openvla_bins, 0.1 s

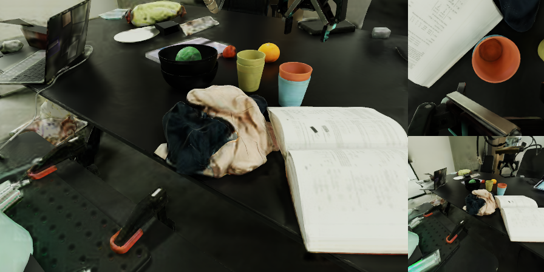R 234 -229 651, 4 80 60, -70 -41 59, 84. Camera 375, -3 -81 -59

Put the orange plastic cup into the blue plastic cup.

128 128 127 128 128 128 255
